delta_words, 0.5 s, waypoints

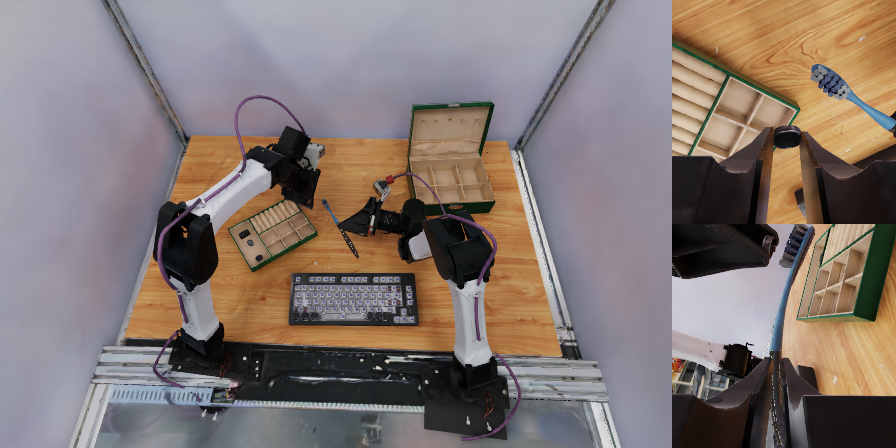R -3 856 508, -97 -4 25, 4 95 32, 9. L -98 825 560, 32 88 35, 89 -15 -44, 19. Camera 954, -2 86 51, 100 3 0

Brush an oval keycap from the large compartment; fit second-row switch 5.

R close 9 L right 33 up 15 tipnear 3 cw 15 tipright 2 close 19
